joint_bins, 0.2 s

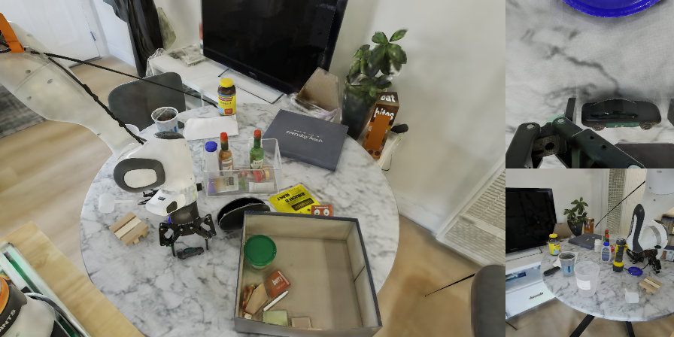R joints 58 54 -49 -140 55 148 93, 359 -109 9, -25 -29 -92, 75 -66 0, 88. Camera 130 -470 743, 58 40 -71, 58 -81 2

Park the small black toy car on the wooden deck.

128 128 128 128 128 128 128 138
